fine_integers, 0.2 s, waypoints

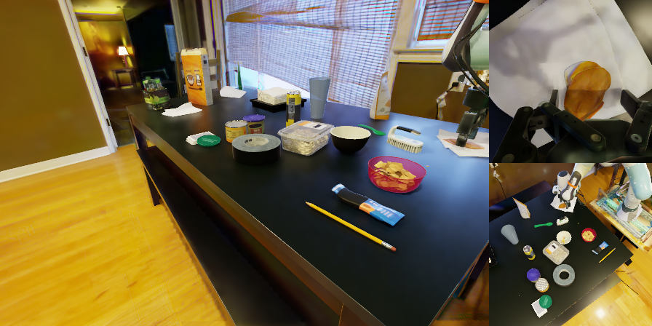R 290 -440 13, -1 1 -100, 5 100 0, 88. Camera 170 510 324, 72 -54 -45, -62 -78 -6
29002,-43954,1345,-792,-31329,-75,8782

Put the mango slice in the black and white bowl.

29136,-44129,990,-732,-31374,-87,8755
